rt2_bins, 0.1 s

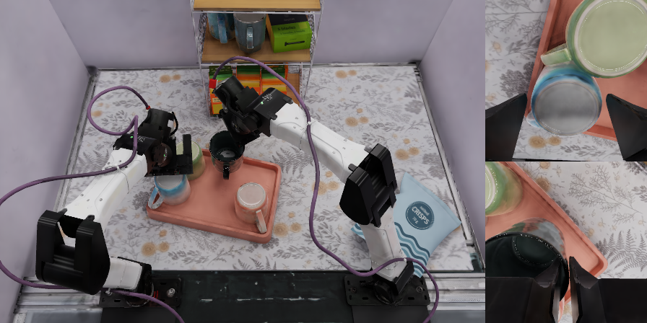R 351 53 168, 45 28 -84, 53 -85 0, 7. L 293 243 114, 47 3 -88, 6 -100 0, 90. Camera -185 26 975, 50 2 -86, 0 -100 -3

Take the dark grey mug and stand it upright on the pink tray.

0 127 127 122 127 129 128 255 124 128 123 128 129 128 0
